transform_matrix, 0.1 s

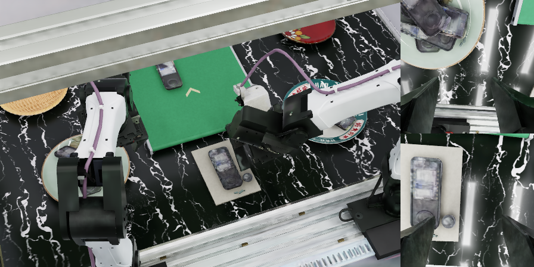R 198 -58 73, 64 3 -77, 10 -99 5, 78. L 260 236 133, 37 3 -93, 10 -100 0, 64. Camera -522 323 1198, 57 -20 -80, -33 -94 0
right matrix: 0.758 0.104 0.643 0.198 0.113 -0.993 0.028 -0.058 0.642 0.052 -0.765 0.073; gripper: 0.078
left matrix: 0.923 0.095 0.373 0.260 0.090 -0.995 0.033 0.236 0.374 0.003 -0.927 0.133; gripper: 0.064

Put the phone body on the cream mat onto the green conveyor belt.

right matrix: 0.680 0.011 0.733 0.200 0.018 -1.000 -0.002 -0.006 0.733 0.015 -0.680 0.063
left matrix: 0.841 0.010 0.542 0.288 0.004 -1.000 0.012 0.296 0.542 -0.007 -0.841 0.139
